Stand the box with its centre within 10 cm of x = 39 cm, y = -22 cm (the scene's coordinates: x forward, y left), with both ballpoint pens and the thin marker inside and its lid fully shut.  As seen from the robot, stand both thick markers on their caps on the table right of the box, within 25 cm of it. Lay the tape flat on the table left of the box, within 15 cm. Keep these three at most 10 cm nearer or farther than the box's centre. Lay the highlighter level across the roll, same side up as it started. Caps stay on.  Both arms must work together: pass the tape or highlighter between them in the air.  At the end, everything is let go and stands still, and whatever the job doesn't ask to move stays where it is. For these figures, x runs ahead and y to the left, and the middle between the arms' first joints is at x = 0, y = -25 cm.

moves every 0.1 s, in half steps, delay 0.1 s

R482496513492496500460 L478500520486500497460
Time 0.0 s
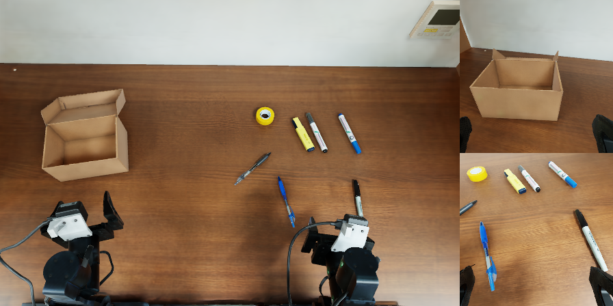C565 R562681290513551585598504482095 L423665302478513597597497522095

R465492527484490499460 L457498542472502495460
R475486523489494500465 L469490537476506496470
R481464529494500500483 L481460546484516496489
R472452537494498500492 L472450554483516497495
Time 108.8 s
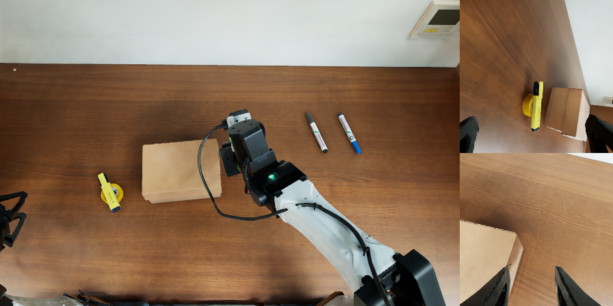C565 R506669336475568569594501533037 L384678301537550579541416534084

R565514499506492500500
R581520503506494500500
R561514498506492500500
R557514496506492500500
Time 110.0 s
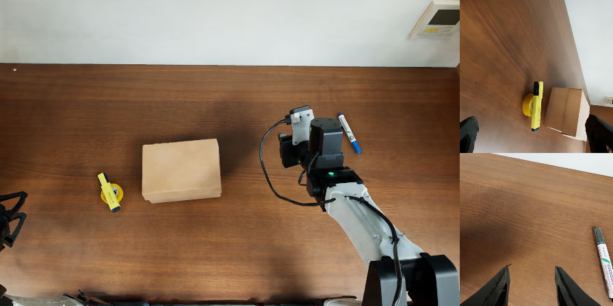C565 R540675345478561576596500528037 L384678301537550579541416534084

R554542496500490500500
R571544499500492500500
R549540492500492500500
R545536494500490500500
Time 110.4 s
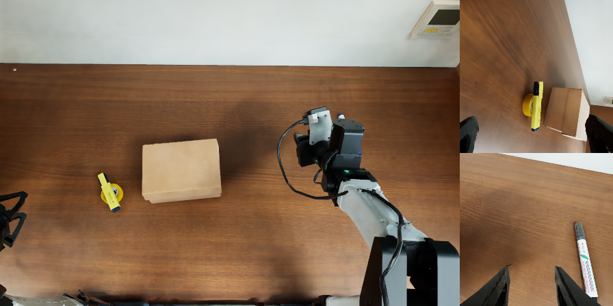C565 R551679348479560577596499527037 L384678301537550579541416534084

R552534498503490500500
R564538501501494501500
R550524501503492500500
R535512504506492500500
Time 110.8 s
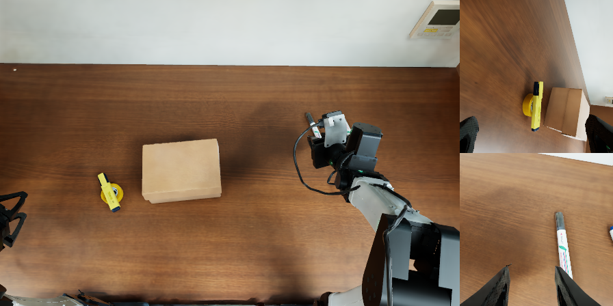C565 R562686349479561577596500526037 L384678301537550579541416534084

R531500508508490500500
R531498511508492500500
R527498510508492500500
R520496508508492500500
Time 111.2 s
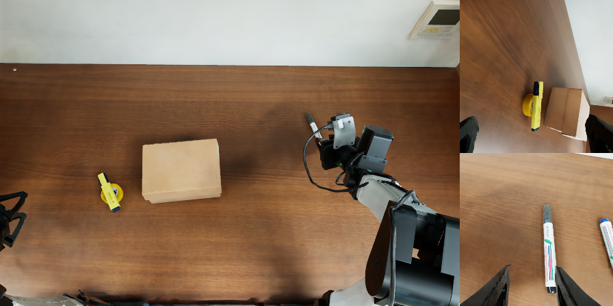C565 R567689350478560577596500527037 L384678301537550579541416534084

R518494507508494500500
R517492505508494500500
R517492505507494498500
R517494505507494498500
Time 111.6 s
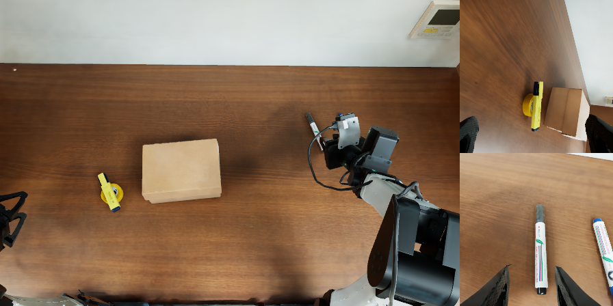C565 R570690351478559577596500527037 L384678301537550579541416534084

R516494507507494498500
R510494504506494500500
R506490503506494500500
R503488500506494500500
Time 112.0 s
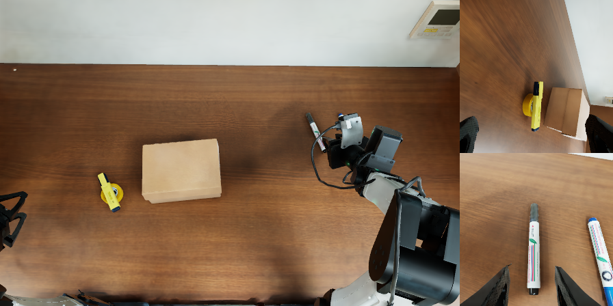C565 R572690351478559578596500527037 L384678301537550579541416534084

R503490500506496500500
R503490500506496500500
R503490500506496500500
R501492499
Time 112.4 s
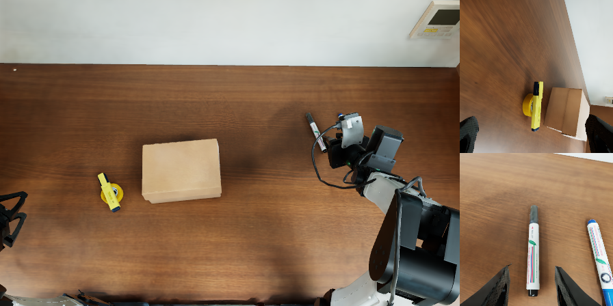C565 R573690352478558578596500528037 L384678301537550579541416534084

R500494500
R499496499
hold
hold
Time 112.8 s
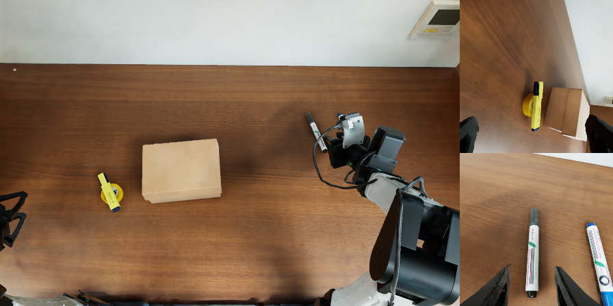C565 R573689352476557579596499529037 L384678301537550579541416534084

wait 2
R496524513500500500506
R492544526500502500506
R488560524
R488562521492502503500
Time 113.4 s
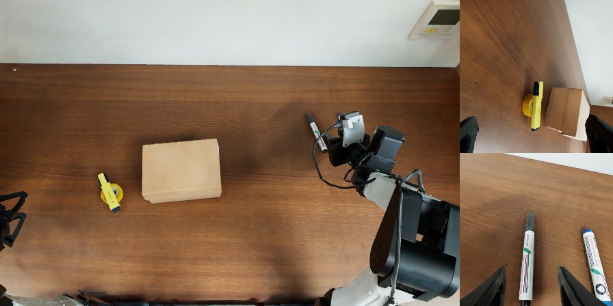C565 R573691354477555580596497529043 L384678301537550579541416534084

R486546526494502503500
R490536527
R490532524
R490528521
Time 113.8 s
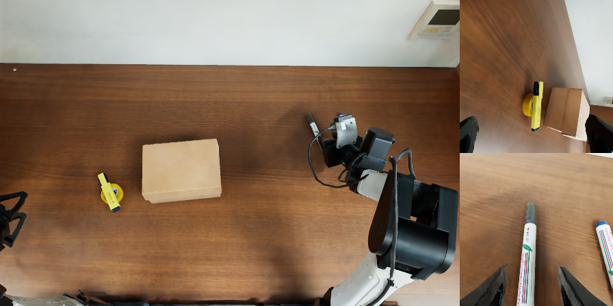C565 R572698357476556579595498530043 L384678301537550579541416534084

R490524519
R492522517
R492522517497504500500
R492522517
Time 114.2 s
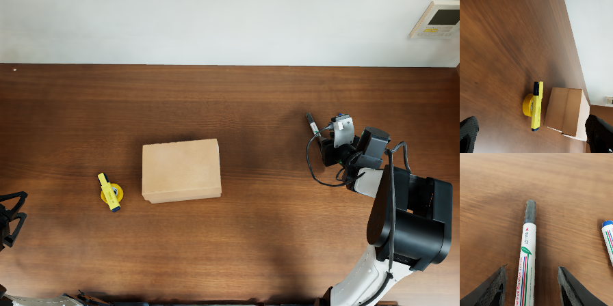C565 R572701359476556579596498530043 L384678301537550579541416534084

R490522516496504501500
R493518513
R493514510
R494510509
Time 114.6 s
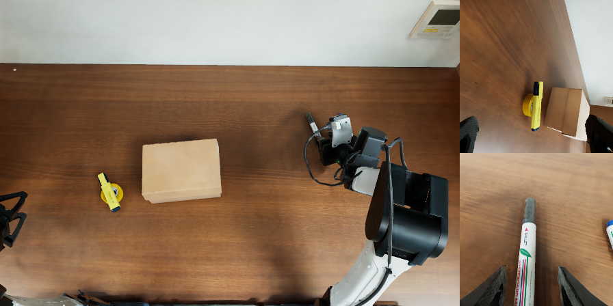C565 R572703360477556579596498529043 L384678301537550579541416534084

R494510509
R493510507
R493510507
R494508506
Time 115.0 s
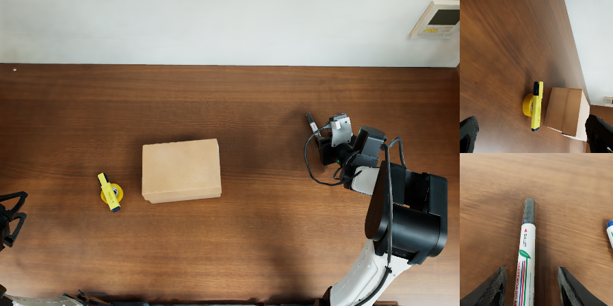C565 R571703360477557579596499529043 L384678301537550579541416534084

R499504504
hold
hold
hold
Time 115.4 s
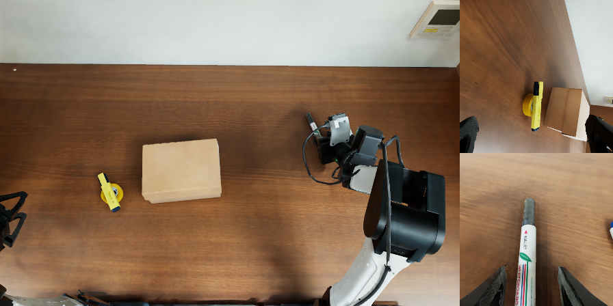C565 R571704361478557579596499528043 L384678301537550579541416534084

hold
R497502500500500500464
R497502500500500500464
R499502499500500500484
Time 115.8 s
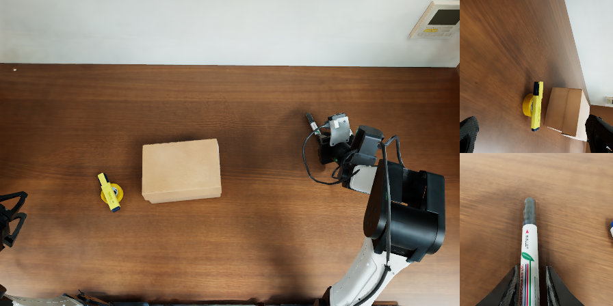C565 R571704361478557579596499528019 L384678301537550579541416534084

R500502500500500500493
R499502499500500500493
R499500499500500500493
R499484499
R499468499
R496440496500504503490
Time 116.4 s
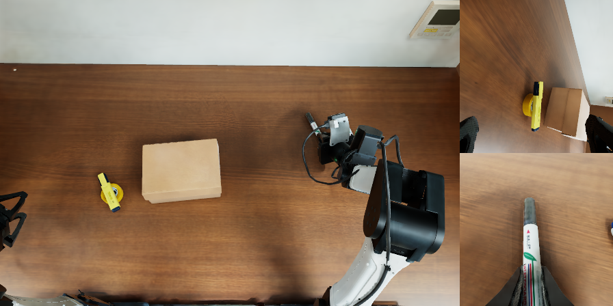C565 R571704361478557579596499528014 L384678301537550579541416534084

R490412493499506504490
R479406493492516509490
R472408498487524513490
R469420500483530514490
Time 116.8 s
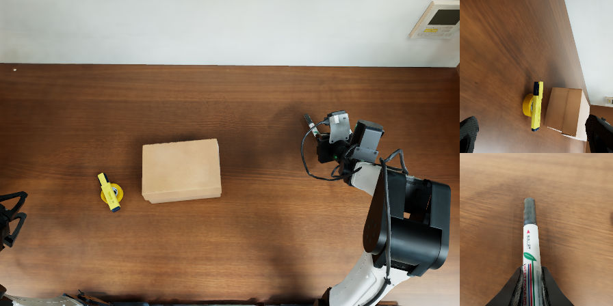C565 R567698358478564573597506524014 L384678301537550579541416534084

R472430498479534516490
R476434496479536516490
R477432497480538517490
R476430499480538517490
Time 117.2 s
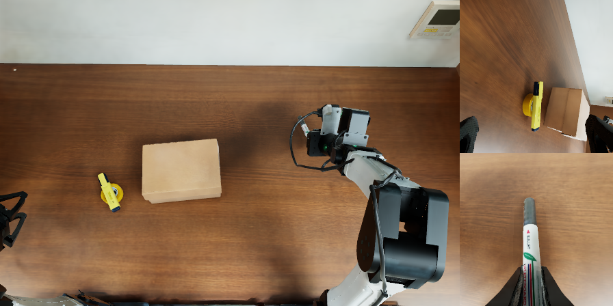C565 R560694355481576562598518508014 L384678301537550579541416534084

R475430497480538517490
R473430499480538517490
R472430498480538517490
R472432498480538517490
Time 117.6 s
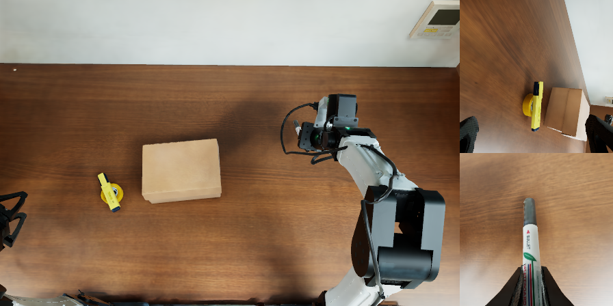C565 R553689352483586549596526488014 L384678301537550579541416534084

R469440495479538519490
R467450493476536519490
R466460492473536519490
R465472491471536519490
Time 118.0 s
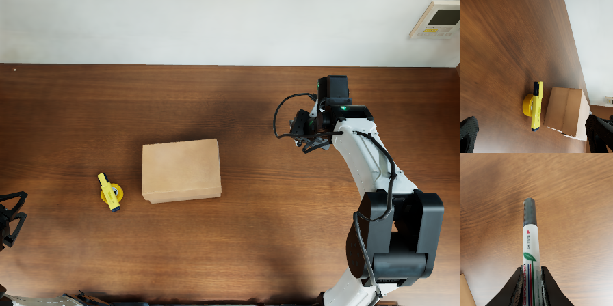C565 R547681350482591538590531468014 L384678301537550579541416534084

R464478488469536520490
R460484486469536520490
R457488486471536522490
R450492485469534523490
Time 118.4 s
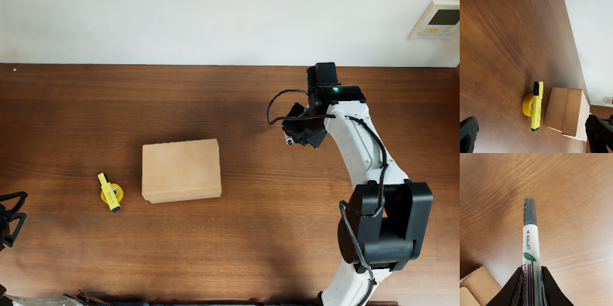C565 R541679347480595523580529447014 L384678301537550579541416534084

R449494484468534524490
R446494484468534524490
R447494482465534524490
R446494481465534524490
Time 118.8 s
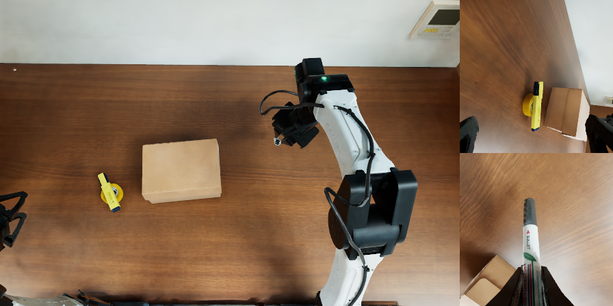C565 R534679344474596509567525430014 L384678301537550579541416534084

R446494481466534526490
R445494479465534524490
R443492478464534526490
R442492480464534526490
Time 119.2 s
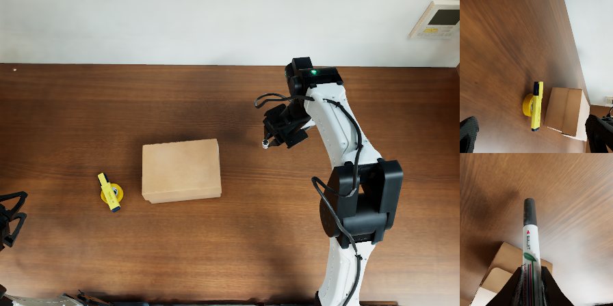C565 R526679341465593496552516416014 L384678301537550579541416534085

R443492478464534526490
R446498478465532524490
R452504481468528522490
R457506481471524519490
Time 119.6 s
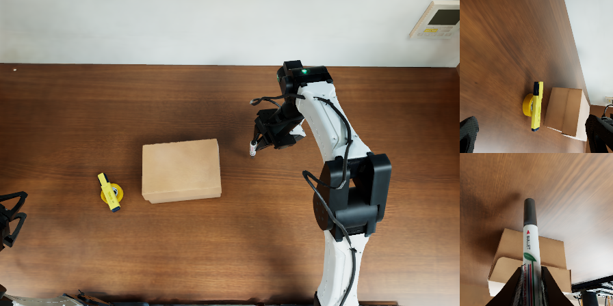C565 R519680339454588487537506407014 L384678301537550579541416534085

R470510485478518514490
R481512488485512510490
R490518487489506509490
R494524486489504506490
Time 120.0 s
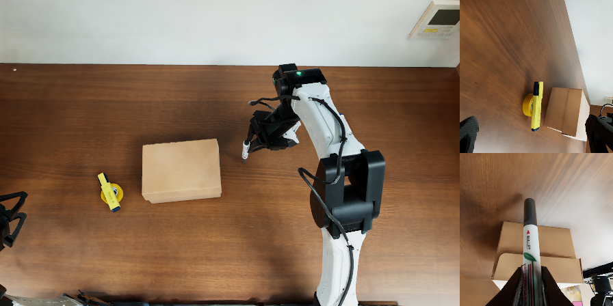C565 R514681338448584484529500404014 L384678301537550579541416534085

R497522483490502504490
R497522483492502503490
R498522484492502503490
R498518484492502503490
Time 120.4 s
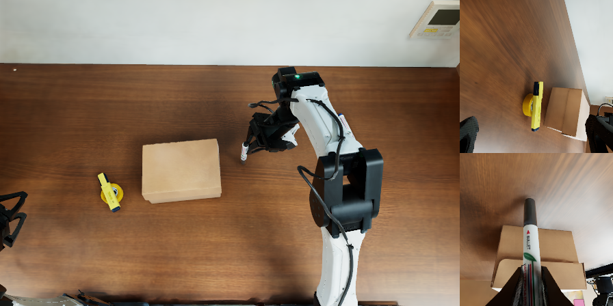C565 R514684338447583484528499404014 L384678301537550579541416534085

R498514484493500504490
R498512484493500504490
R498510484493500504490
R498510484493500504490
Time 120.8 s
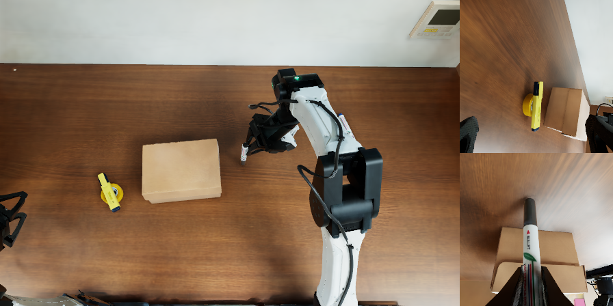C565 R514685338447583484528499404014 L384678301537550579541416534085

R498508484493500502490
R498506490
R500502494
R500502494
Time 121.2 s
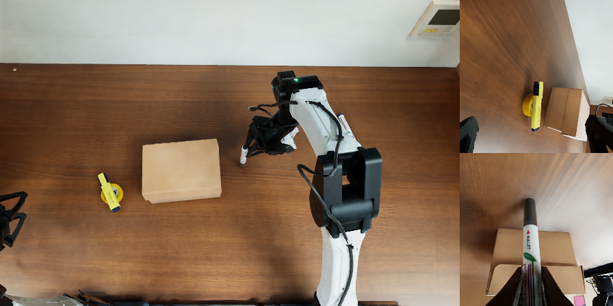C565 R514686337446582482528497404014 L384678301537550579541416534085

hold
hold
hold
hold
R500500500500500500540
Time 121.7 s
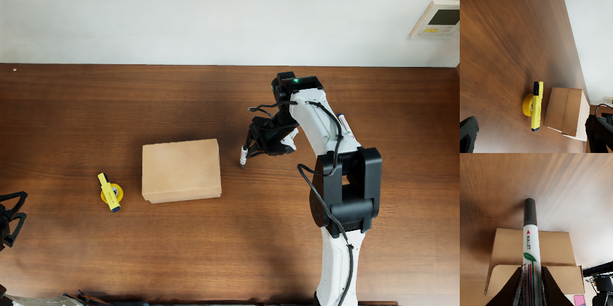C565 R514686337446582482528497404014 L384678301537550579541416534085

R500500500500500500540
R500500500500500500540
R500500500500500500532
R500500500500500500524
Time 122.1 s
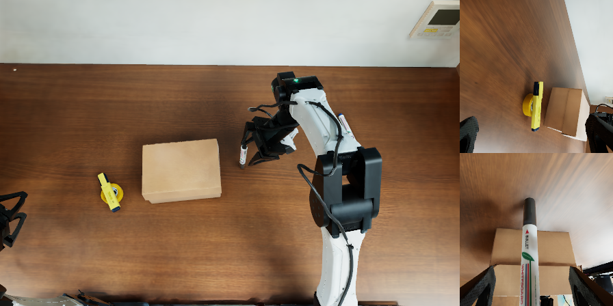C565 R514686337446582482528497404069 L384678301537550579541416534085

R500500500500500500508
hold
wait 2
R509486503
R516472504
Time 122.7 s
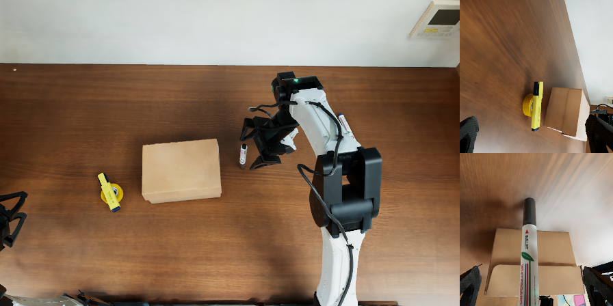C565 R514686336446582481528497404084 L384678301537550579541416534085

R527446512
R536424526511498503500
R551400539526498505500
R560384542537498508500
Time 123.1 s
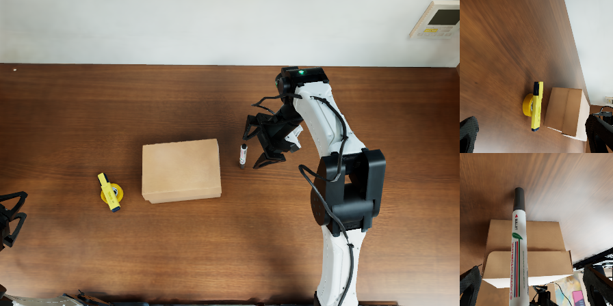C565 R516678335446581478528493404084 L384678301537550579541416534085

R561406543545488505500
R560424544551478502500
R559450543554470496500
R561470543554464491500
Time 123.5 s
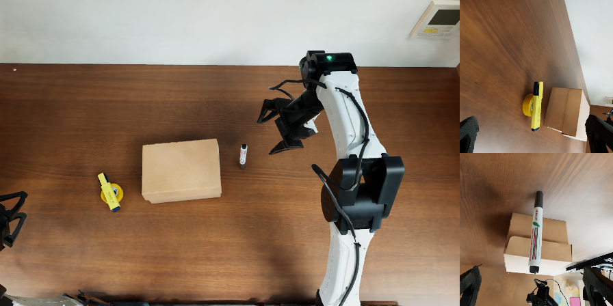C565 R525670341444582488532508406084 L384678301537550579541416534085

R566488542551462485500
R570496546552460484500
R571504547549458481500
R576510546546458478500
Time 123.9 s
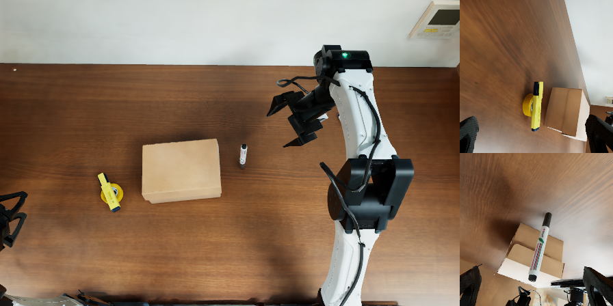C565 R533670346448585497548526416084 L384678301537550579541416534085

R576516546544456475500
R578518546541456475500
R580516544541456475500
R583516544541456473500
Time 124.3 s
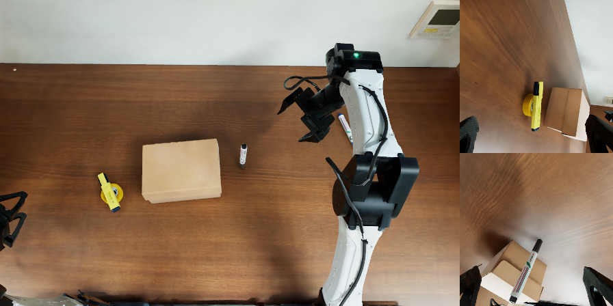C565 R542674351455589503565535433084 L384678301537550579541416534085

R584514540538456473500
R584514537535454470500
R587516537534454468500
R588512538534454468500
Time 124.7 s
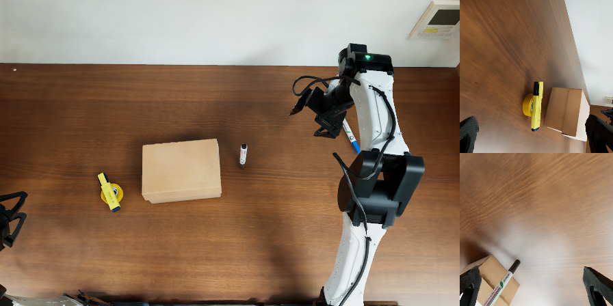C565 R552679356463592509581537454084 L384678301537550579541416534085

R591510536531454468500
R591510536531454468500
R592510534528454466500
R594510530526452464500
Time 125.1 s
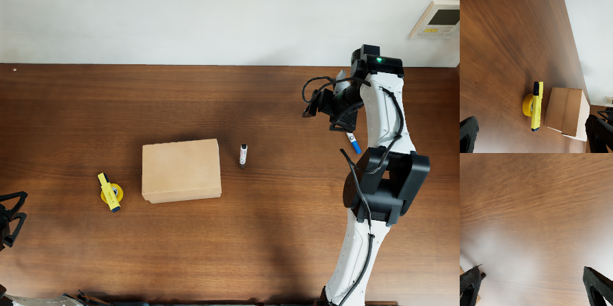C565 R564683360471595514592531477084 L384678301537550579541416534085

R595510528524452464500
R597508527522452463500
R574500522517466471500
R568496519515468473500
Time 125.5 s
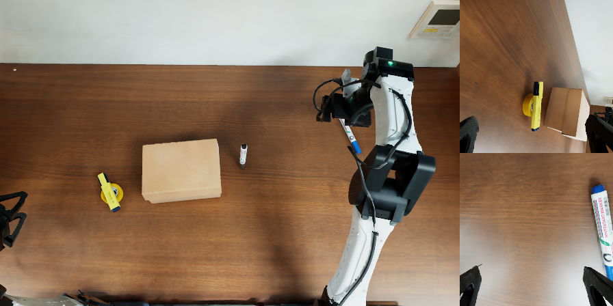C565 R575687363481597517598520500084 L384678301537550579541416534085

R564494520515470476500
R564494520515472476500
R557494516512480479500
R551492513510482481500
